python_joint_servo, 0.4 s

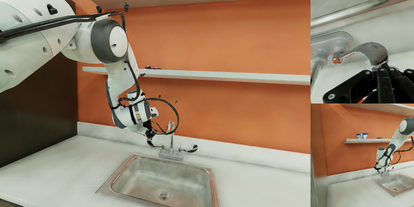R joints -12 47 5 -94 -37 167 38, 781 -84 96, 46 -14 -88, 27 96 -2, 0. Camera -76 -352 454, 95 28 -15, 29 -96 5
arm.servo_j([-0.213, 0.817, 0.086, -1.642, -0.642, 2.920, 0.659])
arm.gripper.move(0.000)

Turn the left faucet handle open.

arm.servo_j([-0.326, 0.704, 0.133, -1.848, -0.642, 2.973, 0.602])
